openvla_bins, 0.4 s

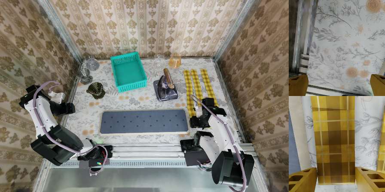R 326 179 838, 0 40 91, 100 -3 1, 44. L -446 95 759, -1 33 94, 97 -23 9, 70. Camera 852, -3 -50 -87

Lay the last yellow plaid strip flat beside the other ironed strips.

128 136 130 124 129 128 113 128 128 128 128 128 128 195
